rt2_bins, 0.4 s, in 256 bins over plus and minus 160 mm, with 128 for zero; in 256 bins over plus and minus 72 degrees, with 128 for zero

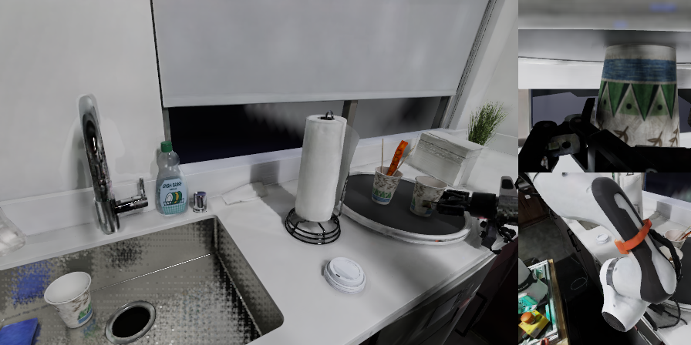R 585 -229 75, 88 41 -25, -42 91 1, 88. Camera 143 553 461, 83 -36 -42, -37 -93 5

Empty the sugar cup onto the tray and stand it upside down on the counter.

0 129 129 128 128 128 128 0
